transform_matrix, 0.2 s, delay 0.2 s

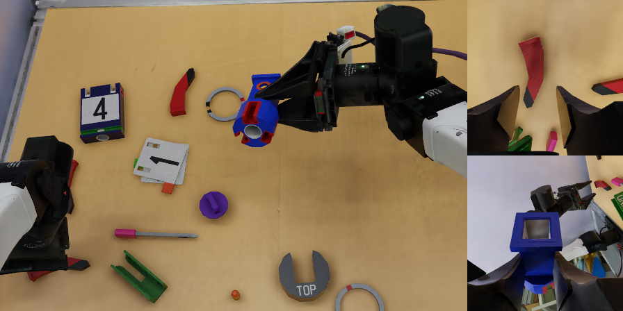R 375 37 236, 9 98 -20, -39 -15 -91, 31. L 209 387 59, -12 53 -84, 97 26 2, 46. Camera 2 -2 854, 43 12 -90, 6 -99 -10
right matrix: 0.915 -0.394 0.091 0.375 -0.160 -0.146 0.976 0.037 -0.371 -0.908 -0.196 0.236; gripper: 0.031
left matrix: -0.229 0.965 -0.125 0.209 0.810 0.260 0.525 0.387 0.540 0.019 -0.842 0.059; gripper: 0.046

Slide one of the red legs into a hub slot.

right matrix: 0.915 -0.392 0.092 0.375 -0.160 -0.146 0.976 0.037 -0.369 -0.908 -0.197 0.236; gripper: 0.016
left matrix: -0.265 0.954 -0.138 0.208 0.810 0.298 0.506 0.400 0.524 0.022 -0.852 0.041; gripper: 0.047
